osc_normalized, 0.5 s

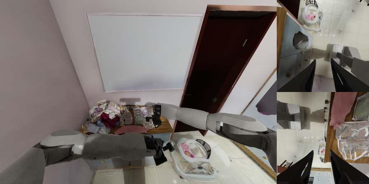R 677 -88 160, -2 7 -100, 99 13 -1, 46. L 415 -82 155, 10 -42 -90, -98 -22 0, 41. Base. Camera 147 65 799, 89 1 -45, 1 -100 -1

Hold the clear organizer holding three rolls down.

[0.000, 0.000, 0.000, 0.000, 0.000, 0.000, -0.02, 0.000, 0.000, 0.000, 0.000, 0.000, 0.000, 0.07, 0.155, -0.006, 0.011]
